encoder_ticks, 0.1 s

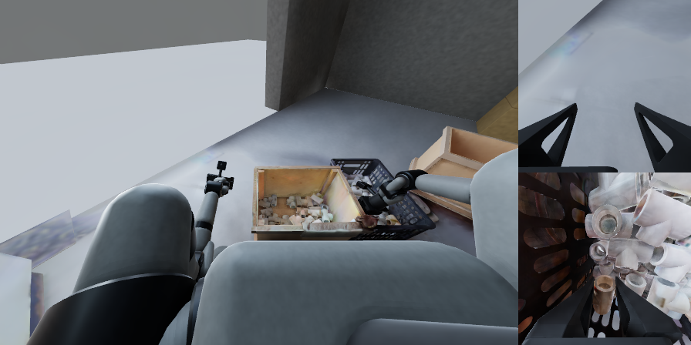R joints -35 68 -56 -81 71 48 -20, 384 -385 137, 5 28 -96, 11 -95 -28, 32. L joints 6 14 0 -98 -1 39 -1, 593 272 122, 75 11 -65, -3 -98 -20, 89. Torso joints 15. Base. Camera 63 60 740, 69 0 -72, 0 -100 0
1648,2823,1407,1129,2856,2589,1817,32,2115,2208,2044,937,2042,2493,2042,89,15,0,0,2048

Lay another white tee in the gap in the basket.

1657,2811,1411,1144,2846,2583,1813,20,2115,2208,2044,937,2042,2493,2042,89,15,0,0,2048
